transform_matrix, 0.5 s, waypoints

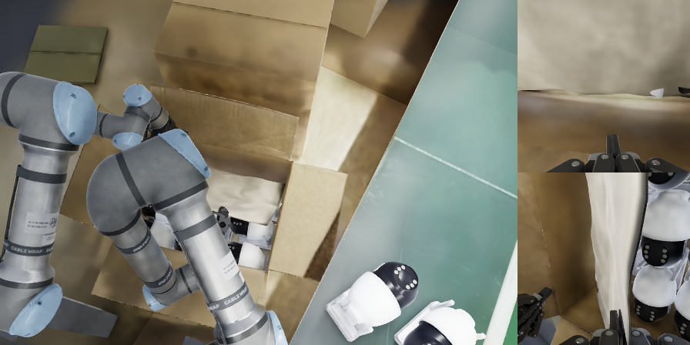R 441 -23 -153, 48 40 -78, -82 -11 -56, 5. L 660 135 -240, 8 -25 -97, -13 96 -26, 0. Camera 86 -383 1126, 38 14 -91, 35 -94 0
right matrix: 0.311 -0.821 0.479 0.441 -0.910 -0.110 0.400 -0.023 -0.276 -0.560 -0.781 -0.153; gripper: 0.005
left matrix: -0.988 -0.132 0.082 0.660 -0.148 0.957 -0.248 0.135 -0.046 -0.257 -0.965 -0.240; gripper: 0.000

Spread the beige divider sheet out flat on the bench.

right matrix: 0.302 -0.780 0.548 0.442 -0.917 -0.082 0.390 -0.029 -0.259 -0.620 -0.740 -0.012; gripper: 0.000
left matrix: -0.988 -0.131 0.086 0.615 -0.149 0.957 -0.248 0.266 -0.049 -0.258 -0.965 -0.087
